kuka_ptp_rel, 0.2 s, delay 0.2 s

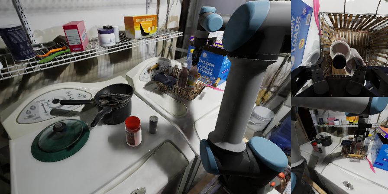R joints -220 -75 82 -97 -90 120, 543 -284 199, 0 0 -100, -34 94 0, 56. Camera 16 514 561, 65 -49 -59, -59 -81 2

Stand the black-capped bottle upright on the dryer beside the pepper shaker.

PTP_REL {A1 0.04, A2 -0.05, A3 0.07, A4 -0.15, A5 0.02, A6 0.07}
GRIP(15.8)
